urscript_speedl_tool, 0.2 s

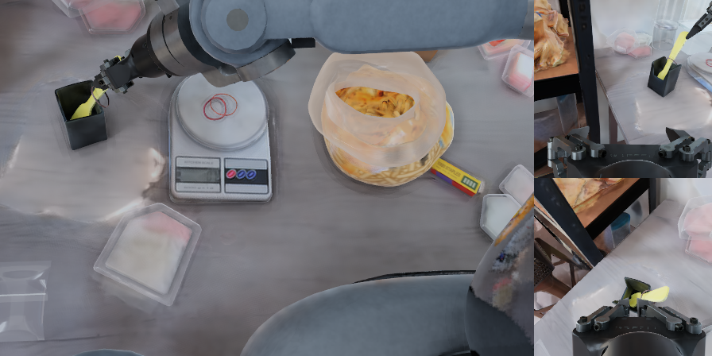R -74 693 442, -49 85 22, 65 18 74, 10. L -275 745 271, 25 58 78, 96 -2 -30, 103. Camera 853, 18 89 42, 98 -20 0

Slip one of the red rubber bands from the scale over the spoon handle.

speedl(in_tool([-0.011, 0.020, 0.003, -0.02, -0.03, 0.00]), a=5) # right
rq_move(232) # right
speedl(in_tool([0.000, 0.000, 0.000, 0.00, 0.00, 0.00]), a=5) # left
rq_move(0) # left
